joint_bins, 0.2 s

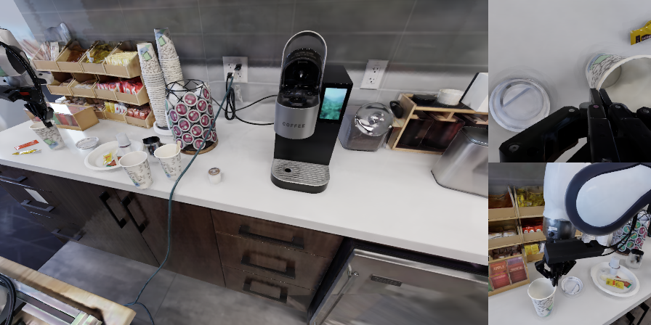R joints 14 40 31 -90 -18 127 49, 537 463 126, -3 11 -99, 1 99 11, 4. Camera 57 -590 495, 75 26 -61, 31 -95 -3

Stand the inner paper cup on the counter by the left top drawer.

128 129 128 129 128 127 127 0
